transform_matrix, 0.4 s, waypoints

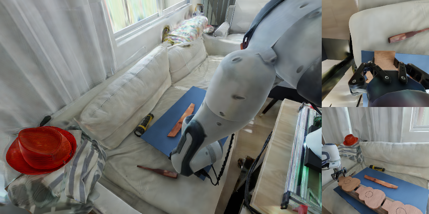R 412 206 109, -1 -1 -100, 100 6 -1, 67. Camera 261 548 856, 49 -54 -68, -78 -62 -7
matrix: -0.060 0.998 -0.014 0.412 0.998 0.060 -0.007 0.206 -0.006 -0.014 -1.000 0.109; gripper: 0.067

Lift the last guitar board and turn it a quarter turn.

matrix: -0.056 0.998 -0.003 0.416 0.998 0.056 0.000 0.210 0.000 -0.003 -1.000 0.086; gripper: 0.026
